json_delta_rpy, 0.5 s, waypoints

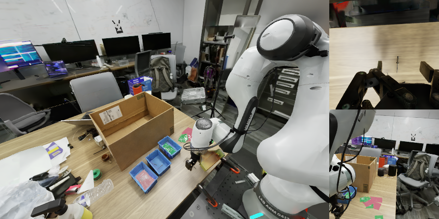R 313 43 30, 0 2 -100, 7 100 2, 70. Camera 99 395 738, 65 -47 -59, -62 -79 -5

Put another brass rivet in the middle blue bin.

{"arm": {"position": {"x": 3.4, "y": -3.1, "z": -14.2}, "rotation": {"roll": -1.3, "pitch": 0.5, "yaw": 0.4}}}
